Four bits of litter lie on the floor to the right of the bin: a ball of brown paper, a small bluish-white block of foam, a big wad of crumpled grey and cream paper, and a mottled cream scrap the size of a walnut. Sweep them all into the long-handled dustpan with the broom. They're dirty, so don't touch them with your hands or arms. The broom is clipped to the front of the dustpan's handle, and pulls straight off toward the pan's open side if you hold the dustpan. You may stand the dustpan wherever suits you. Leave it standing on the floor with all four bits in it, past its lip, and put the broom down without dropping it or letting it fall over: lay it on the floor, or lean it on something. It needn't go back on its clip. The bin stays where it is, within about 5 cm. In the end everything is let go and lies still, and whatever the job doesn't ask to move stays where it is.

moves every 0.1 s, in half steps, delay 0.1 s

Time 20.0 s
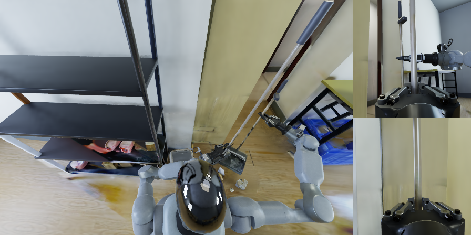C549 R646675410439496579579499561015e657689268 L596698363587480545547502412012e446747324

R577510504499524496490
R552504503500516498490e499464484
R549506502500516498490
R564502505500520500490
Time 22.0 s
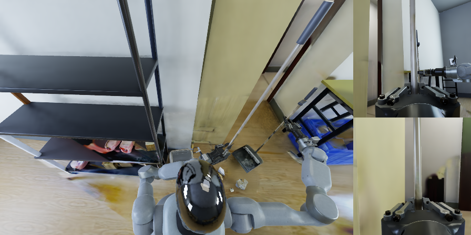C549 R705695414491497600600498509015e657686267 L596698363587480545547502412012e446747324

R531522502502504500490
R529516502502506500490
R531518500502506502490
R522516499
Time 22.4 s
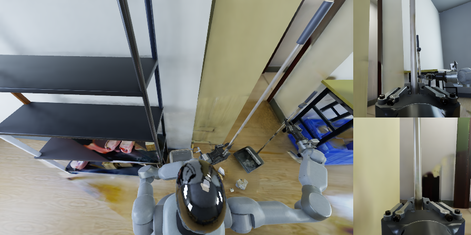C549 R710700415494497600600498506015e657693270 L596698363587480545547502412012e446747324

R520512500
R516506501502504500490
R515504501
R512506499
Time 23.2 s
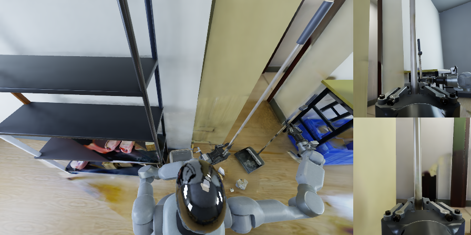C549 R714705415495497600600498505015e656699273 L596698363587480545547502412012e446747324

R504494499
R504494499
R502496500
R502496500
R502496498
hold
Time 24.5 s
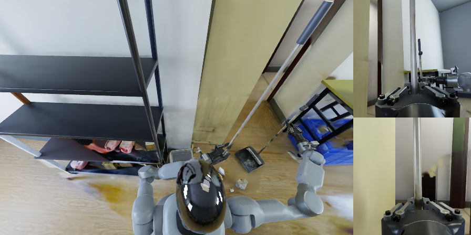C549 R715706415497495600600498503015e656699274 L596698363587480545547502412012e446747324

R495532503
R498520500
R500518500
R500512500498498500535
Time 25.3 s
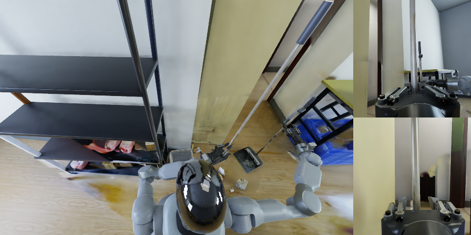C549 R715708415496495600600498504047e656701274 L596698363587480545547502412012e446747324

R498512500
R498512502
R498508500
R500526480490500500500
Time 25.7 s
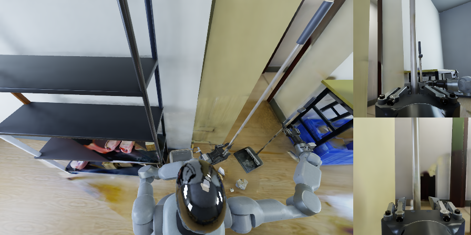C549 R715710415496496600600498504048e656700274 L596698363587480545547502412012e446747324

R502546459482500500500
R503552448477500497500
R501534465483500497500
R499538465483500495500
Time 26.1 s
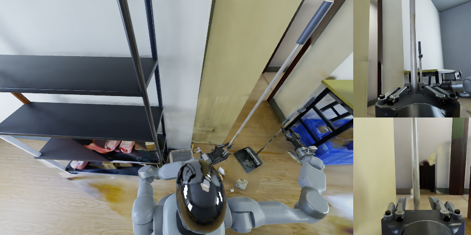C549 R715719407496508600600499504048e657690269 L596698363587480545547502412012e446747324

R497548458481500498500
R499560447475498497500
R498538464483498497500
R484538475483494497500
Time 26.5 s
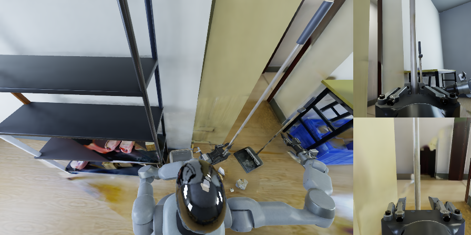C549 R715727399496520598600499505048e657681267 L596698363587480545547502412012e446747324

R466552476479490498500
R464556473477488499500
R448540486483484497500
R436524499489480498500
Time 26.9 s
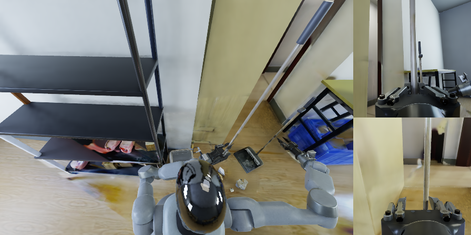C549 R708737395488534593599498513048e656677266 L596698363587480545547502412012e446747324

R425518503494478499500
R452510504496486499500e499492506
R438478507503482504500
R417440511509476506500
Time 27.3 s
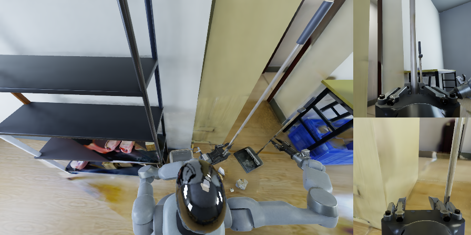C549 R695739395475536590596500527048e656675267 L596698363587480545547502412012e446747324

R404428508512472508500
R402428502510472508500
R403432498510474508500
R403430496510474508500
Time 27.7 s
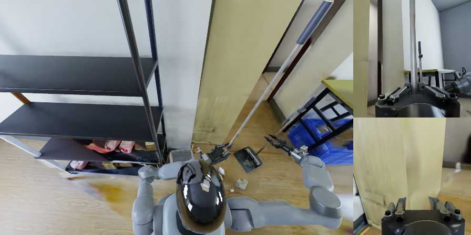C549 R675725396456527586589503545048e655671265 L596698363587480545547502412012e446747324

R401434488510474508500
R403432484510476508500
R403434477508476507500
R402436473508476507500
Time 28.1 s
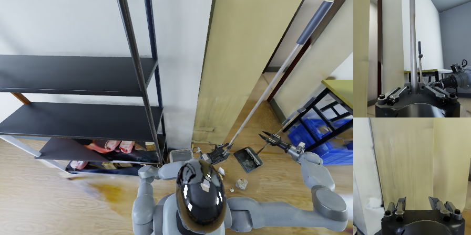C549 R658713393442520579581504559048e654666263 L596698363587480545547502412012e446747324

R402436470509476506500
R403438467509476506500
R418448468507480505500
R433458471505484505500
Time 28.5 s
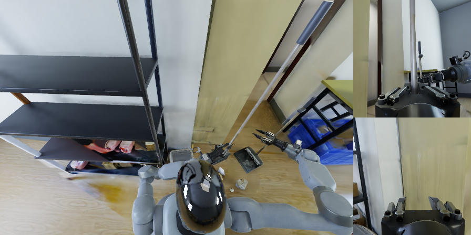C549 R637699386428512568569503573048e652660260 L596698363587480545547502412012e446747324

R439464472505486505500
R459476482503492504500e498500482
R459476480502492502500e500502480
R450470476505488503500
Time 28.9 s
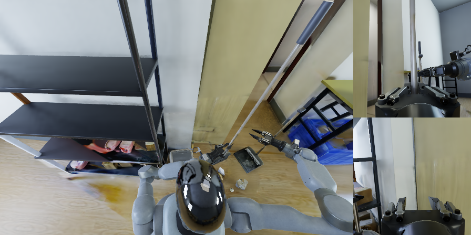C549 R627693382423508563563503577048e651658256 L596698363587480545547502412012e446747324

R439466470505484505500
R461476480503490504500
R461474478502492502500
R451468469505490503500
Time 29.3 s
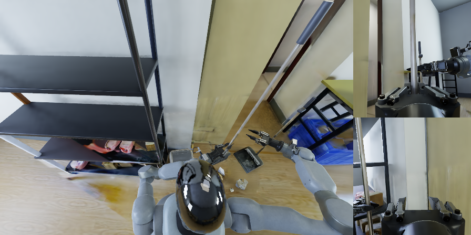C549 R619689378418505557557503582048e650658254 L596698363587480545547502412012e446747324

R439464464505486503500e497502476
R460480476503490504500e502510481
R462480473505492503500
R453480463503490504500
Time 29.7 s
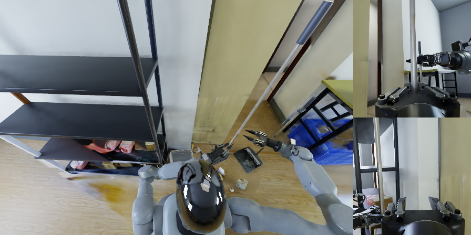C549 R609683371414501551551502586048e649656249 L596698363587480545547502412012e446747324

R448474456502490502500
R465484471502494502500
R477494470502498500493e494502471
R481500467500500500493e493502465
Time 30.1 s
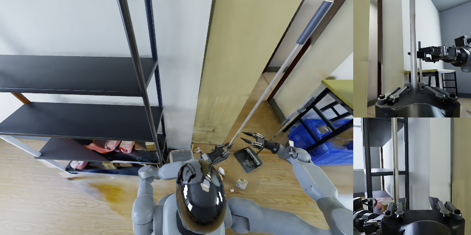C549 R601679364412499547547500588047e647654245 L596698363587480545547502412012e446747324

R483500467500500500494
R486502474
R490500480
R490500482
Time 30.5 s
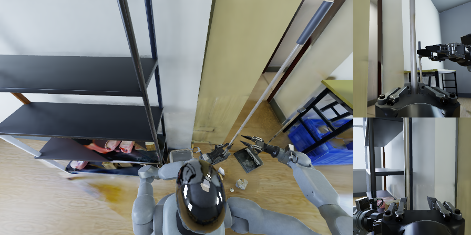C549 R599680359412500547547500588041e646654240 L596698363587480545547502412012e446747324

R490498484e498510480
R491498486e500514480
R493500487
R493502487
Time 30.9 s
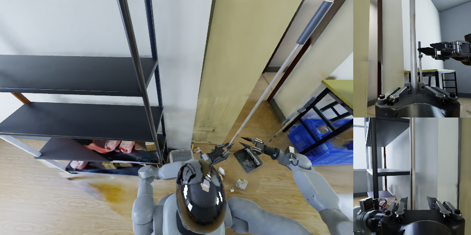C549 R597679356412499547547500588041e645654237 L596698363587480545547502412012e446747324

R496500491
R497498495
Re503510495
Re503510495
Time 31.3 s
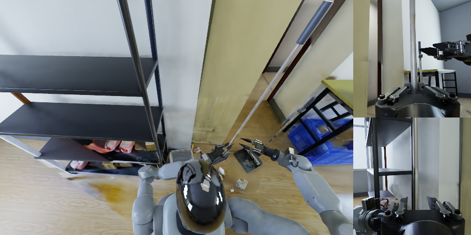C549 R596679355412500547547500588041e644654235 L596698363587480545547502412012e446747324

hold
hold
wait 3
R472502514500500500494
R447502528498500500494
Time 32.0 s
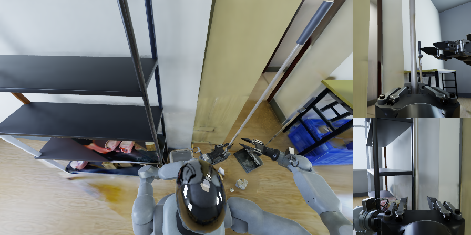C549 R596679356412500547547500588040e644655235 L596698363587480545547502412012e446747324

R443502520
R443500520500498500493
R438502527500498500494 Le493484514
R445500520500496502495 Le493480516
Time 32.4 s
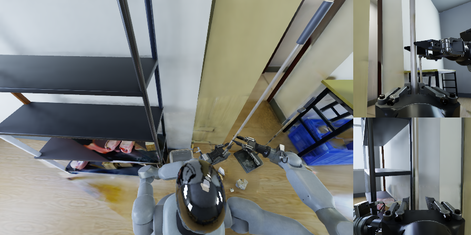C549 R584680362412500548548501588031e646656238 L596698363587480546547501412012e446747324

R471500508500498502469
R492500502500500500470
R498500500500500498482
R500500500500500498489
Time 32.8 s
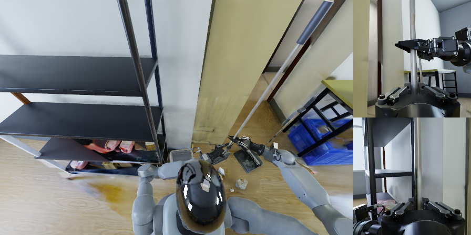C549 R580680363412499547547501588013e647657240 L596698363587479545547502412012e445745326

R500500500500500500489
R500500500500500500489
L500502500500500500527
L500502500500500500527
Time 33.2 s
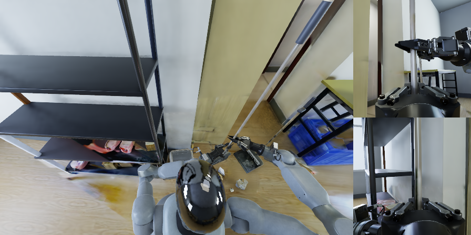C549 R580680363412499547547501588013e647657240 L596698363587479545547502412015e445745326

L500502502500500500522
L500502502500500500506
hold
hold
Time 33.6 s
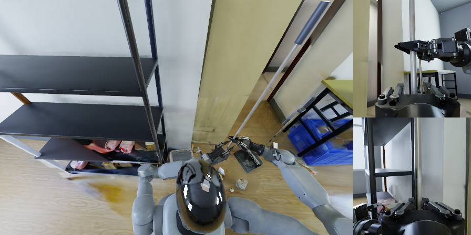C549 R580680363412500547547501588013e647657240 L596698363587479545547502412038e443744326

hold
L475502487495504507500
L447500472493508514500
L433484463495510513500
L457484470497508507500
R503518516500510498490 L457492472495508507500
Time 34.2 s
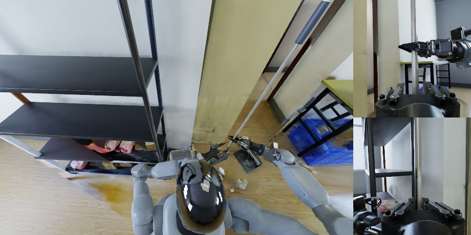C549 R580680363412499547547501588013e647657240 L587699359590489542542501409038e434741325

R507534533497520496490 L446506466491510514500
R505546536495524495490 L433500465493510514500
R505544534495524495490 L438510468496506509500
R505544532497522495490 L441528473498500509500
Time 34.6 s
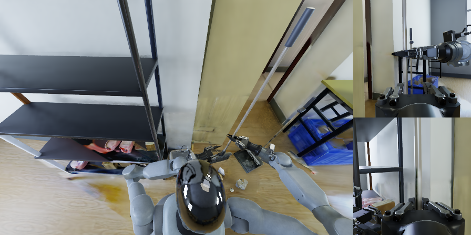C549 R582687371421503561561502579013e646655240 L574701353593500537537500407038e420737320

R502544530497522496490 L445538473495498507500
R502544528495522497490 L450542476495498507500
R499544523495520495490 L453546479495498507500e441482453
R501542524497522495490 L453550479497498505500e441480451
